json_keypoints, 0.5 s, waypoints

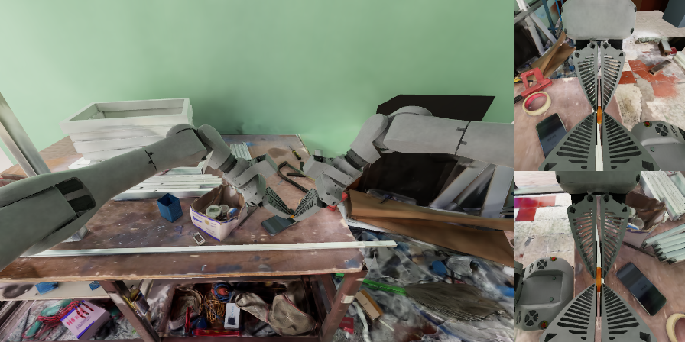R 530 -109 175, 3 50 -86, 100 -6 0, 6. L 533 -73 184, -4 -70 -71, -100 6 0, 8. Base. Camera 49 24 655, 84 0 -54, 0 -100 1
{"right": {"points": [527.1, -169.2, 278.3, 517.6, -108.3, 174.6, 543.3, -109.9, 174.5]}, "left": {"points": [538.0, 11.5, 269.2, 519.3, -72.2, 184.2, 546.8, -73.8, 184.2]}, "base": [0.0, 0.0, 0.000]}

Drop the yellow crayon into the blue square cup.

{"right": {"points": [527.4, -169.0, 278.6, 497.9, -106.7, 175.0, 563.9, -110.9, 174.8]}, "left": {"points": [538.5, 12.3, 270.4, 523.6, -71.6, 185.3, 543.6, -72.8, 185.3]}}
